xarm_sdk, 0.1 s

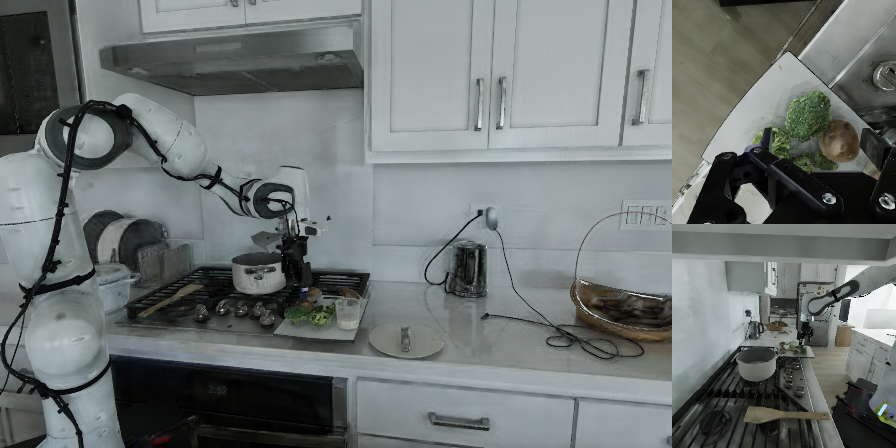R 500 83 137, 0 0 -100, 8 100 0, 87. Camera 50 -806 496, 54 82 -16, 83 -55 -1
arm.set_servo_cartesian([500.5, 82.5, 137.0, 179.9, -0.2, 175.1])
arm.set_gripper_position(850)

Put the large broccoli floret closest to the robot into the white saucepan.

arm.set_servo_cartesian([498.2, 83.1, 109.4, 179.9, -0.2, 175.1])
